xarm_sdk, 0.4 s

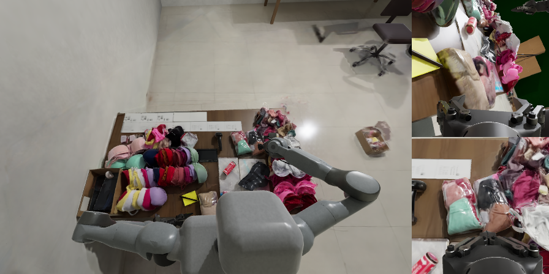R 534 -320 223, 42 0 -91, 0 -100 0, 0. L 125 141 109, 29 -92 -27, -34 -36 87, 89. Camera 40 55 1326, 47 -1 -88, -4 -100 -1
right.set_servo_cartesian([534.4, -320.3, 222.8, 180.0, -24.8, 0.0])
right.set_gripper_position(0)
left.set_servo_cartesian([125.4, 141.2, 109.3, 107.2, -24.7, 9.9])
left.set_gripper_position(845)

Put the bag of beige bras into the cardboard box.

right.set_servo_cartesian([534.6, -320.2, 222.8, 180.0, -24.8, 0.1])
left.set_servo_cartesian([90.8, 147.5, 74.4, 98.4, -2.8, 17.7])
left.set_gripper_position(850)
